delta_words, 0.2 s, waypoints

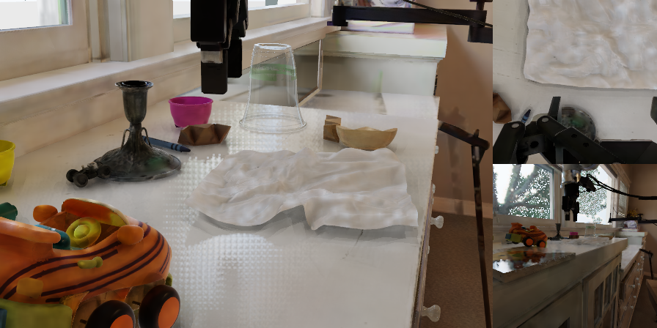R -20 91 524, 1 100 0, -13 0 -99, 88. Camera 191, 0 30 95, 100 -1 0

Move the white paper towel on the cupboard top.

done
